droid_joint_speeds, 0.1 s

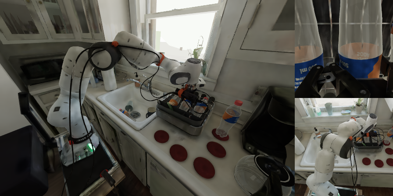R joints -27 29 -4 -92 17 133 -43, 660 -337 109, 28 4 -96, -8 100 2, 66. Camera 0 -594 563, 58 61 -54, 73 -69 0

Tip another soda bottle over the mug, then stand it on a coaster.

[0.00, 0.02, 0.00, 0.02, 0.00, -0.01, 0.00, 0.69]
